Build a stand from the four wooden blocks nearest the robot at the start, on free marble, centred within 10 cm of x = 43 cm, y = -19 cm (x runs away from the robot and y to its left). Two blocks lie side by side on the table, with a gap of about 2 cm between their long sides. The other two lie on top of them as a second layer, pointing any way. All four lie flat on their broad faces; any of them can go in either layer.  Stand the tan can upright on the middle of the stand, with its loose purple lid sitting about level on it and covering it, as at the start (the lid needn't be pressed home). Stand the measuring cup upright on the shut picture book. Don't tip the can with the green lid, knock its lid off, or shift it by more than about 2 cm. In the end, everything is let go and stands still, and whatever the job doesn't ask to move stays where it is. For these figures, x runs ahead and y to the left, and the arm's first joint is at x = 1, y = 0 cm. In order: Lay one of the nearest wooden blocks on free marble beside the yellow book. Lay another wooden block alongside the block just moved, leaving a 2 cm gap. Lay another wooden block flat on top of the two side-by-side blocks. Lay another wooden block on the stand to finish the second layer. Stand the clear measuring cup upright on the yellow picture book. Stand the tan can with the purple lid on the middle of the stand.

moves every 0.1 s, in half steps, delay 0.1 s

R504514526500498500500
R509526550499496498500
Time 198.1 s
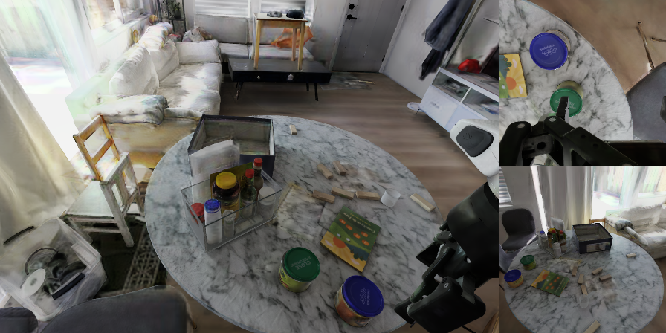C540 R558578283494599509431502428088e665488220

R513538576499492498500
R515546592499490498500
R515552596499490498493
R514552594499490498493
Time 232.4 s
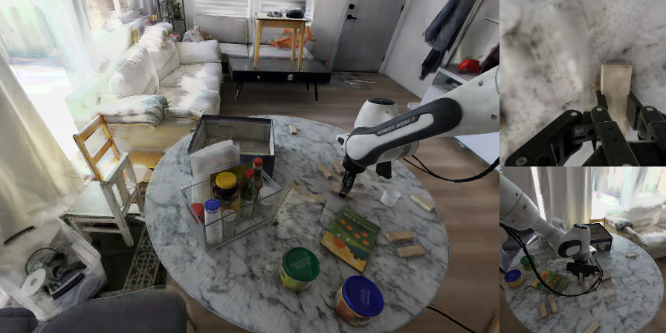C540 R595653401500600500457500410024e625521307

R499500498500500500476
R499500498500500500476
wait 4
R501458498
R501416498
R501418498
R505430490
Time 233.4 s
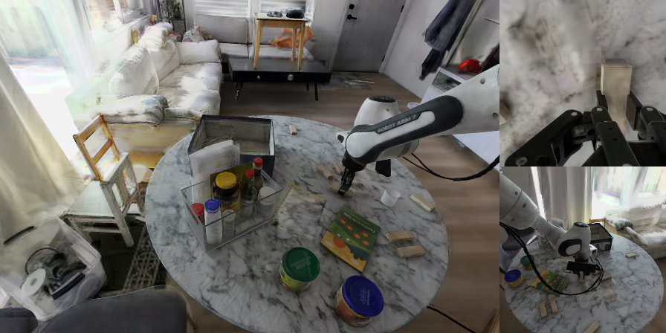C540 R594650402499600501457501410024e626520306

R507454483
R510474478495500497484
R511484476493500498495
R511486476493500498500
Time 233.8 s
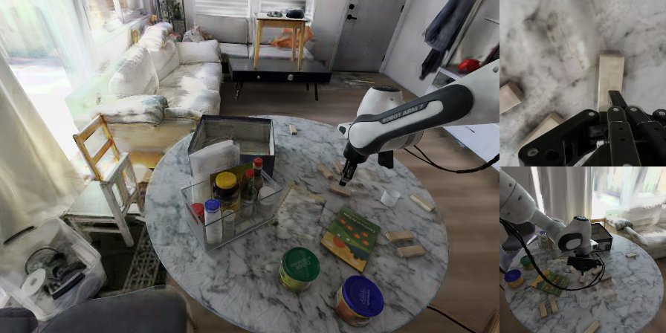C540 R594644403499600502457501410000e626518305

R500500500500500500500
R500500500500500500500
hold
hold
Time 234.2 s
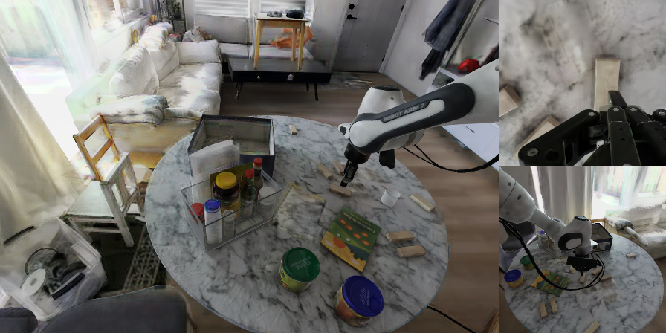C540 R594644402499600500457500410000e627517305

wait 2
R499486504500500500540
R496470507499502498540
R496474507499502498540
R495482510499502498539
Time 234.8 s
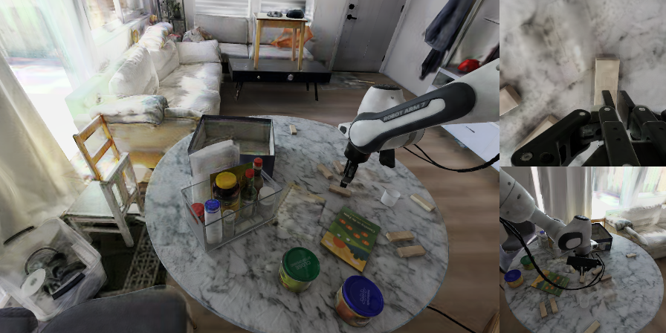C540 R594643402499600500457500410018e627517304

R495490510499502498529
R496496507499502498519
R496498507499502498509
R496498507
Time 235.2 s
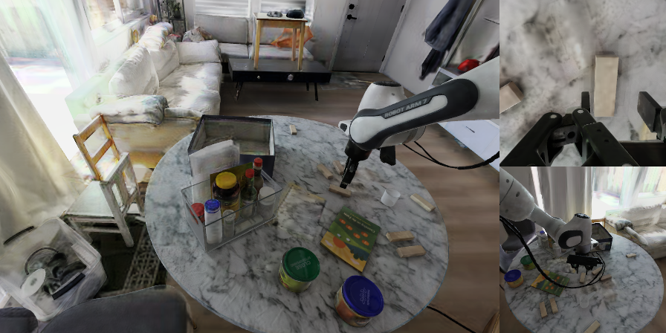C540 R594642403499600500457500410052e627517304

R496498507
R497498509
R497498509
R496500507
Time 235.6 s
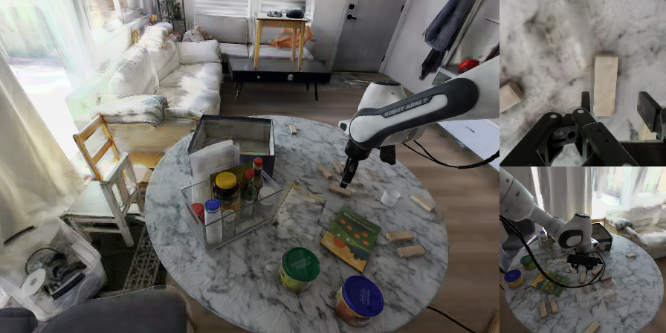C540 R594641403499600500456500410051e627517304

R497504505
R499506504
R501508504
R501506504
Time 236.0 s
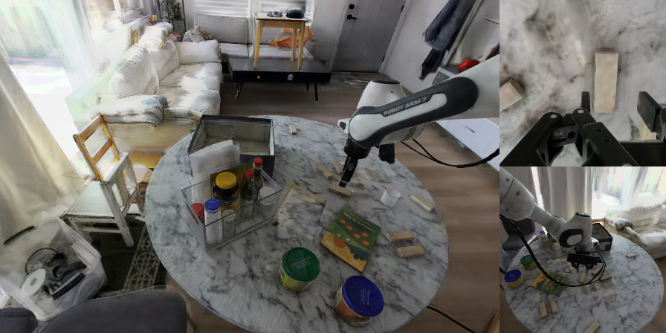C540 R593641403499600500456500410051e626517304

R503504503
hold
hold
hold
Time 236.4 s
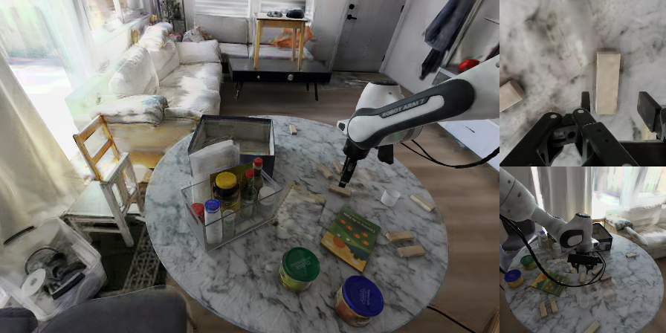C540 R594642404500600500456500410051e626518305

hold
R506524498
R510552497
R510566497
R504570501
R502552506
R499530509
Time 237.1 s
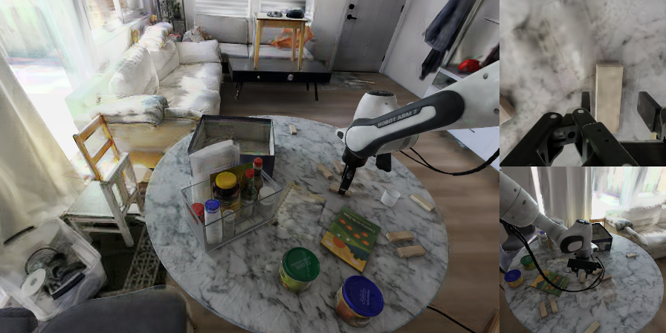C540 R595650402501600498456498410051e626521307

R497512511504500501493
R497502511504500501493
R497500511504500501488
R499502509504500501494
